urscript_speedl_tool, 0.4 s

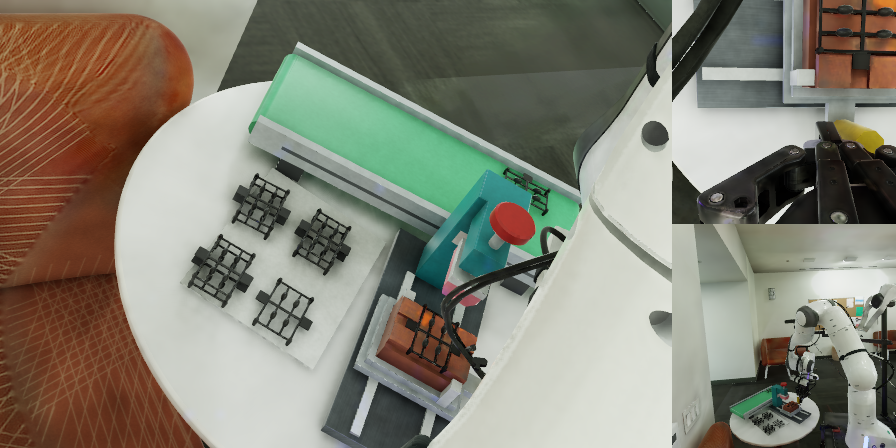R 454 642 451, -17 97 18, 30 -13 94, 0. Camera 702, 30 69 66, 92 -40 0

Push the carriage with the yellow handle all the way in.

speedl(in_tool([-0.001, 0.058, 0.006, 0.00, 0.00, 0.00]), a=5)
rq_move(255)
